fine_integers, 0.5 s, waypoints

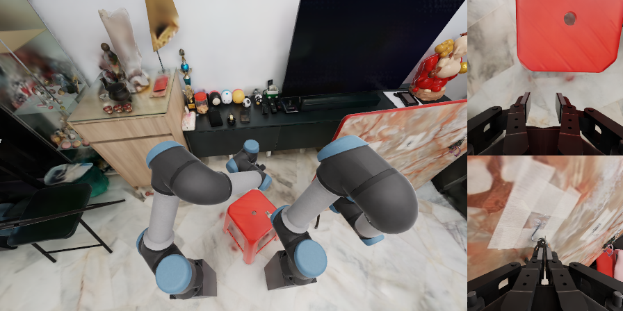R 370 -659 450, 66 -71 -26, -50 -67 56, 2. L 491 -102 204, 0 0 -100, -52 85 0, 32. Camera -91 23 1173, 62 -4 -79, -9 -100 -3
36997,-65877,44974,19942,-2057,11616,223,49061,-10240,20430,-8543,30224,6,3230

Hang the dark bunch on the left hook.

37312,-65493,44499,19923,-2110,11672,0,49097,-10314,20423,-8510,30246,-1,3233
